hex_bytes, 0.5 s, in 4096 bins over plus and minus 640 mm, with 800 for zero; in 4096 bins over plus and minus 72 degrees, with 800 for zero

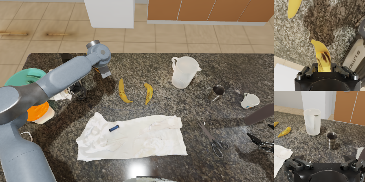R 493 651 185, -29 58 76, 94 1 35, 103. L -237 744 589, -28 82 50, -86 1 -51, 32. Camera 889, 0 87 49, 100 0 0

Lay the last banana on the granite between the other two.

800800800800800800000AC265977696C9209F6CD9
